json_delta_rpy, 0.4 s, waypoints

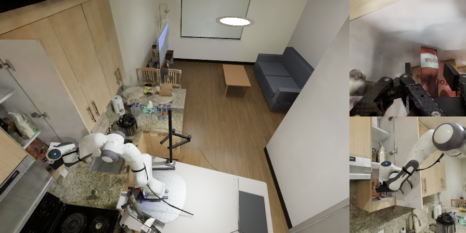R 771 59 692, 71 -27 -65, 36 93 0, 49. Camera -386 570 1858, 17 -70 -69, -97 -23 0

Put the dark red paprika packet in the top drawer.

{"arm": {"position": {"x": 19.8, "y": -2.8, "z": -6.4}, "rotation": {"roll": -0.3, "pitch": -0.4, "yaw": 0.5}, "grip": 0.11}}
